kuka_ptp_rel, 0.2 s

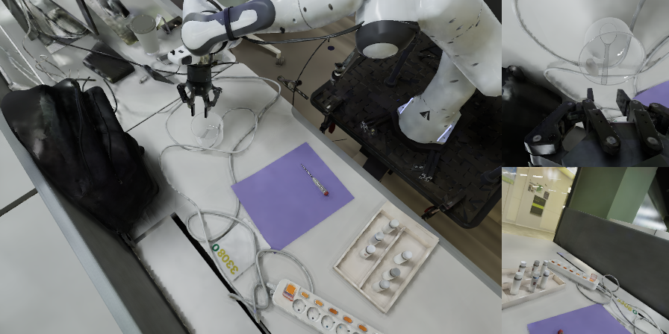R joints -31 52 -27 -77 57 113 -120, 553 -494 144, 38 30 -88, -65 76 -3, 39. Camera 835 95 983, -29 -35 -89, -75 66 -1

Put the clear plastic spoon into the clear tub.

PTP_REL {A1 -0.13, A2 -1.93, A3 -0.35, A4 0.59, A5 -1.33, A6 -2.11, A7 1.59}
GRIP(49.6)
